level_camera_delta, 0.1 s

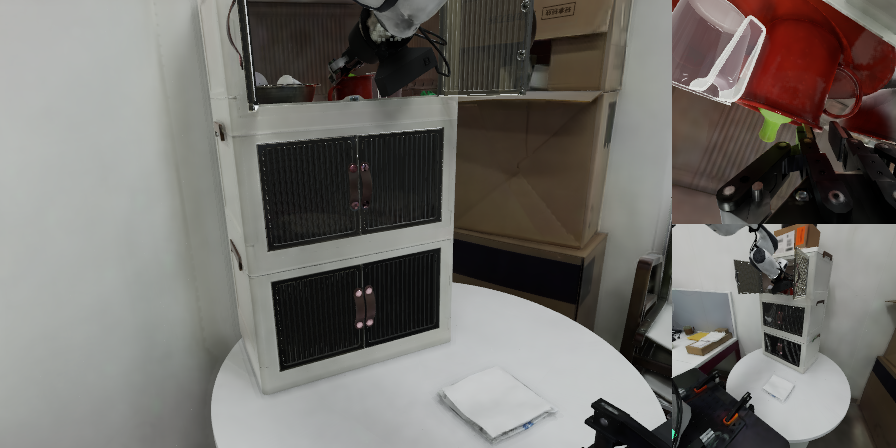R 7 -39 917, -43 37 82, -74 37 -56, 22. Camera 591, -1 29 96, 100 5 0

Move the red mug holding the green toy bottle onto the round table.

R498506512499500503499
